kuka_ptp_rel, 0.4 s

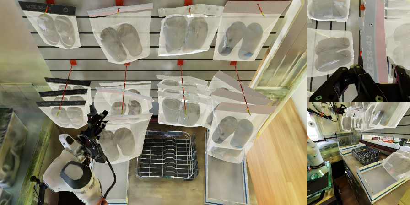R joints 17 -22 24 -114 -83 114 3, 521 221 666, 88 -47 -1, -1 0 -100, 41. Camera -16 2 1504, 59 2 -80, 3 -100 0

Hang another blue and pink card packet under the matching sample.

PTP_REL {A1 -0.50, A2 1.30, A3 0.17, A4 0.75, A5 -0.67, A6 0.20, A7 0.55}
GRIP(0.7)
